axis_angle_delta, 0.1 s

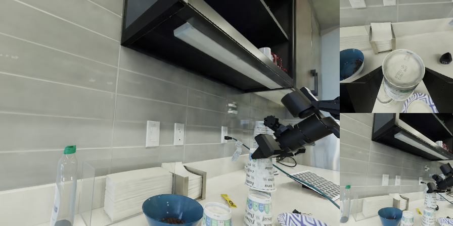R 509 -96 221, 81 -16 -57, -19 -98 0, 62. Camera 305 479 298, 75 -66 8, -66 -75 6

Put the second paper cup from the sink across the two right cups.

position: 0.0 0.0 0.0; rotation: 0.63 -0.28 0.73 0.1; gripper: 6.0
